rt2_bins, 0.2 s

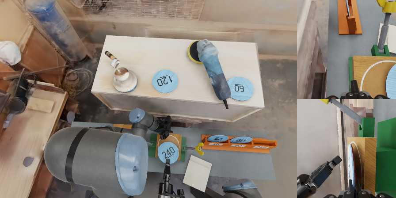R 237 5 801, 98 -7 -17, -17 1 -98, 5. L 405 -9 813, -10 -61 -79, -100 7 7, 0. Camera 252 84 1770, 35 5 -94, 6 -100 -3

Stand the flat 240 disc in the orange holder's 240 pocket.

0 128 128 131 128 128 128 255 130 128 128 128 128 128 255
